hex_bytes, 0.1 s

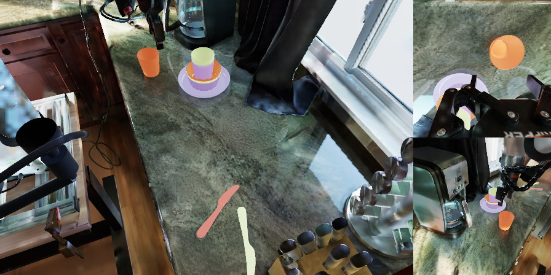R -170 538 806, -3 100 1, -35 -2 94, 88. Camera 679, -1 80 60, 100 1 0

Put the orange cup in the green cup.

83982B824800800800000
